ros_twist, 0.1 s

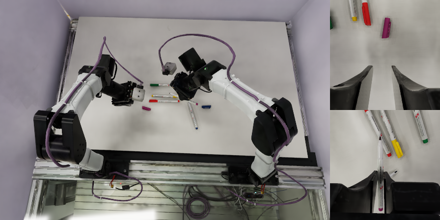R 311 -6 85, 5 47 -88, 89 -42 -18, 9. L 288 213 75, -2 -58 -81, -100 8 -3, 33. Camera 3 47 880, 29 2 -96, 4 -100 -1

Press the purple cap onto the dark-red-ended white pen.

right_twist: {linear: {x: -0.009, y: -0.005, z: -0.007}, angular: {x: -0.01, y: 0.03, z: 0.01}}
right_gripper: {position: 0.000}
left_twist: {linear: {x: -0.010, y: -0.053, z: -0.005}, angular: {x: -0.03, y: 0.02, z: -0.18}}
left_gripper: {position: 0.034}
